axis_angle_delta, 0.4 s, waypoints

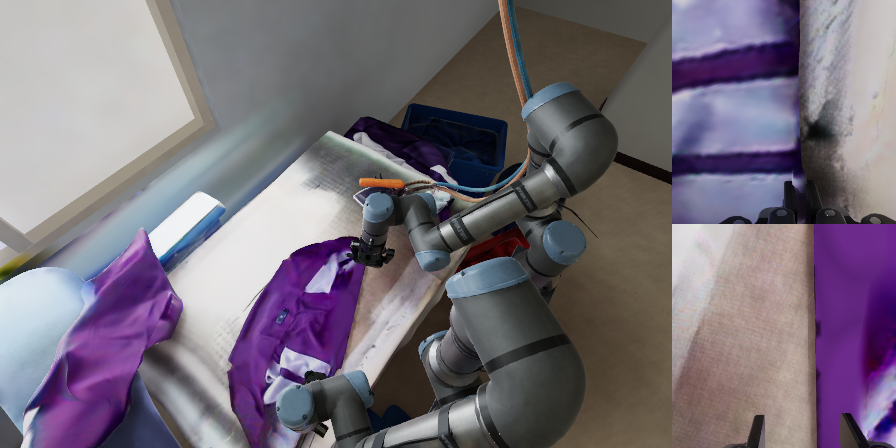R 454 25 66, 0 0 -100, 93 36 0, 49. L 336 506 24, 0 -1 -100, -100 -8 0, 9. Camera 208 532 1103, 34 -45 -83, -80 -60 -1

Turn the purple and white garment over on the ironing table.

right position: 1.1 0.8 -4.6; rotation: -0.73 -0.25 0.63 0.3; gripper: 4.8
left position: 0.0 0.0 -0.1; rotation: 0.11 -0.03 0.99 0.6; gripper: 0.0
